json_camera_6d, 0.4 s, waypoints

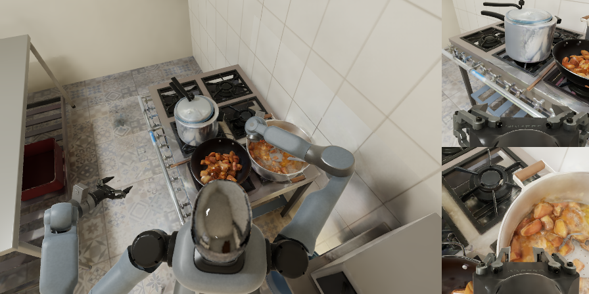R 190 -51 1289, 13 12 98, 96 24 -15, 37. L -445 158 1061, 34 -27 90, 90 37 -23, 103. Camera 1210, 2 -57 -82
{"right": {"position": [0.190, -0.051, 1.289], "rotation": [0.257, -0.963, 0.083, 0.958, 0.243, -0.153], "gripper": 0.037}, "left": {"position": [-0.445, 0.158, 1.061], "rotation": [0.273, -0.886, -0.375, 0.898, 0.374, -0.230], "gripper": 0.103}}

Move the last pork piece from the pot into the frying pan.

{"right": {"position": [0.305, -0.025, 1.361], "rotation": [0.466, -0.884, 0.027, 0.851, 0.440, -0.286], "gripper": 0.037}, "left": {"position": [-0.445, 0.158, 1.061], "rotation": [0.273, -0.886, -0.375, 0.898, 0.374, -0.230], "gripper": 0.103}}
